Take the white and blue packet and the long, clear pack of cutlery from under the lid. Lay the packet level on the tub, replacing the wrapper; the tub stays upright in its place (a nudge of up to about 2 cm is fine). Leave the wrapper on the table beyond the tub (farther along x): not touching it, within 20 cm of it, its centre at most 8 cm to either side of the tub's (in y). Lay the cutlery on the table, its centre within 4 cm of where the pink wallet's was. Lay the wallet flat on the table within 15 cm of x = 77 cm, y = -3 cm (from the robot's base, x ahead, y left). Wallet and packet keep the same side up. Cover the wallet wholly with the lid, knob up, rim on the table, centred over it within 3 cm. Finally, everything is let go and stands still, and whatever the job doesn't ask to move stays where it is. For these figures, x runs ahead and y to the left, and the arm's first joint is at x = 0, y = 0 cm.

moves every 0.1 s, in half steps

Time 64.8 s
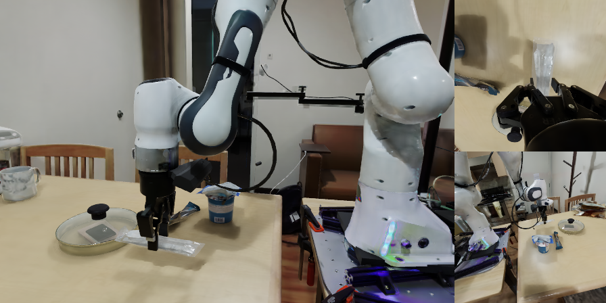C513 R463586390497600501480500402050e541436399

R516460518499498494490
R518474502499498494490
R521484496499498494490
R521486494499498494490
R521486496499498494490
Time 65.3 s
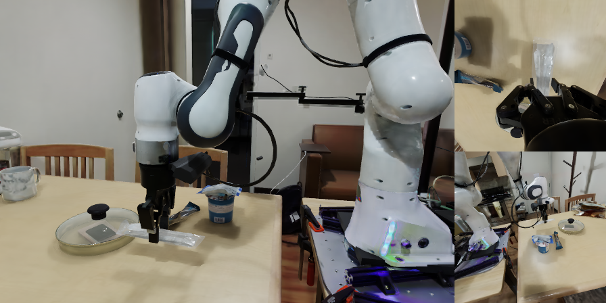C513 R464584391498600501480500402050e544434400

R516484498
R512486501
R506490503
R504496502
hold
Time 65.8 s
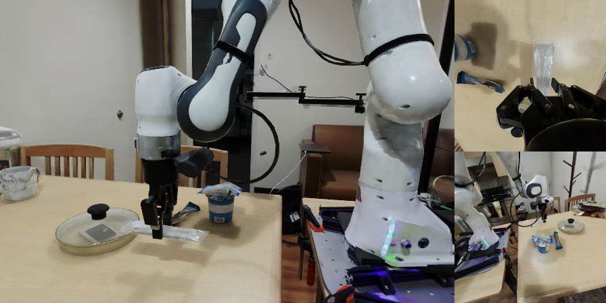C513 R465582391500600501481501402050e546433399

R498504500
R496504500
R496504500
R496504500
R496504500
R496504500
R496504500
R496504500
R488498521500498500490
R479492544500494500490
R470492571500490500490
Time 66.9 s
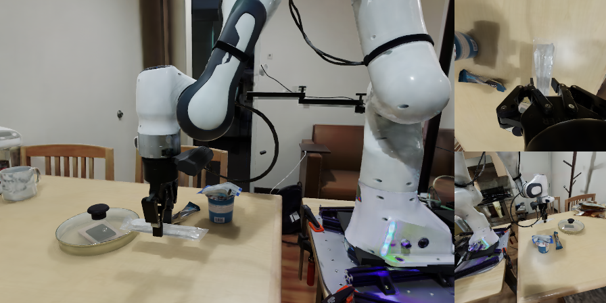C513 R465581395499600501483501402050e546433400

R464494586500488498490
R461496594498486498490
R470502567498490498490
R468506565498488498490
R468508567500486498490
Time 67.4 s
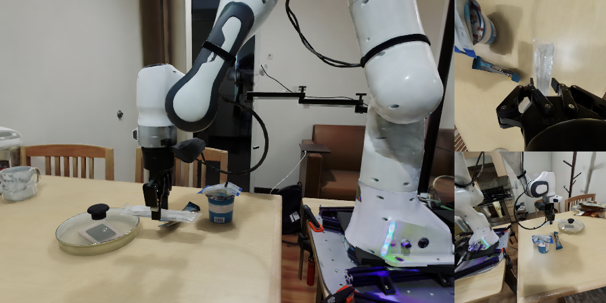C513 R460579409499600500489500401050e545434405

R463506578500484498490
R468506567500488498490
R468506573500486498490
R465508577500484496490
R462508586500482496490
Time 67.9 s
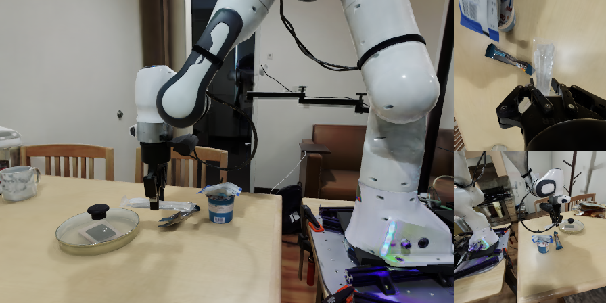C513 R455579423499600500499500400050e543437411

R468508571500486498490
R465510575500486498490
R465510577500486498490
R462508586500484498490
R468508573500486498490
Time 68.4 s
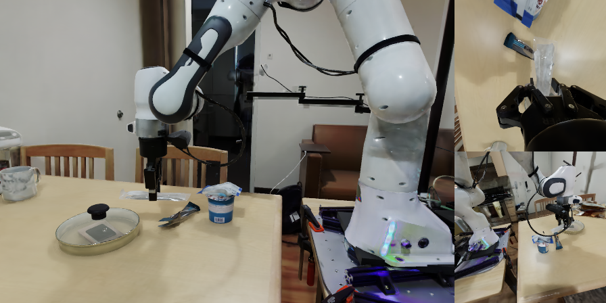C513 R449579437499600500508500400050e541441417

R467510577502488498490
R465510579502488496490
R462510586502488496490
R459516594502490496490
R459522598502494498490
